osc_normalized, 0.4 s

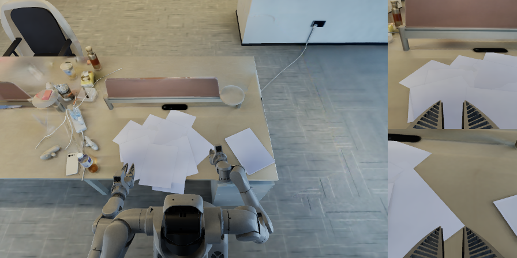R 506 -156 89, 71 9 -70, 14 -99 2, 26. L 353 343 191, 88 2 -47, 2 -100 0, 26. Camera -143 -42 1385, 53 1 -85, 1 -100 -1

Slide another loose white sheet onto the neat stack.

[-0.182, 0.620, -0.018, -0.007, -0.043, -0.157, 0.55, 0.000, 0.000, 0.000, 0.000, 0.000, 0.000, 0.55]
